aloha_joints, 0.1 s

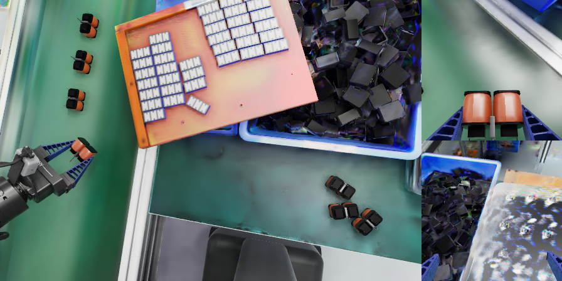R joints -18 -47 -29 -131 -61 90 -81, 442 -321 329, 80 22 -56, 26 -97 -2, 103. L joints 22 84 -25 -81 10 -40 46, 280 462 60, 67 -45 -60, -58 -81 -4, 55. Camera 300 38 700, 7 18 -98, 14 -98 -17
[0.391, 1.472, -0.429, -1.411, 0.172, -0.699, 0.810, 0.53, -0.322, -0.822, -0.509, -2.290, -1.060, 1.578, -1.418, 1.00]

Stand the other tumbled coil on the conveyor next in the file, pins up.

[0.646, 1.545, -0.203, -1.651, 0.300, -0.470, 0.979, 0.41, -0.322, -0.822, -0.509, -2.290, -1.060, 1.578, -1.418, 1.00]
